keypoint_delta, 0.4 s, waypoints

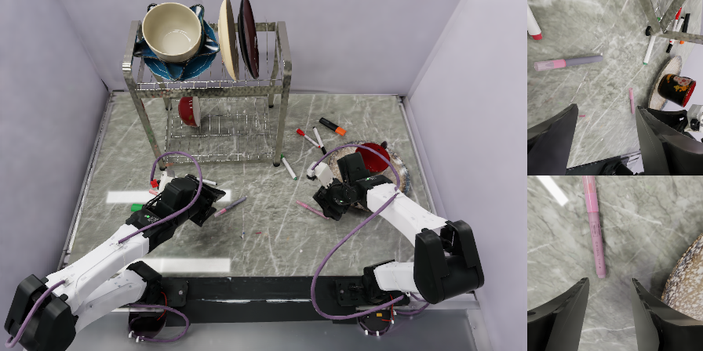R 219 903 417, -38 88 29, 58 -2 82, 45. L -117 835 401, 31 65 69, 46 -74 49, 61. Camera 956, 2 87 50, 100 -2 0

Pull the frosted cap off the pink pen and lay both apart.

R491531499495497491482501489 L500500499499504498503498503
